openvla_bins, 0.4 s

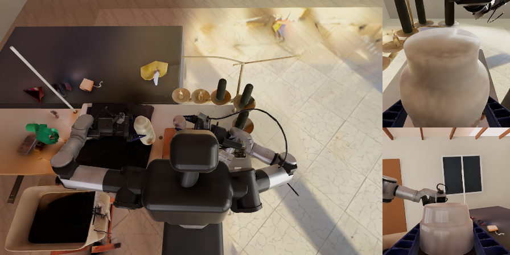R -62 -23 990, -93 -31 -20, 18 -85 50, 63. L -253 1 1107, 97 1 25, 11 88 -46, 90. Camera 1278, -2 -46 -89

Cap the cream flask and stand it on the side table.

112 121 122 130 123 124 56 131 125 121 128 130 133 120
